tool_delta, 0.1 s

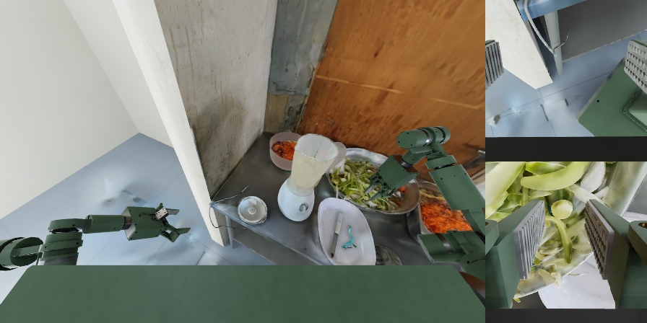R 585 658 398, 0 100 1, 6 1 -100, 31. L -237 644 269, 44 82 37, 64 0 -77, 85. Base. Head 0 48. Camera 804, 0 74 68, 100 0 0

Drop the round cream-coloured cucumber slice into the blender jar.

R502497511500500500502 L500500500 E500500
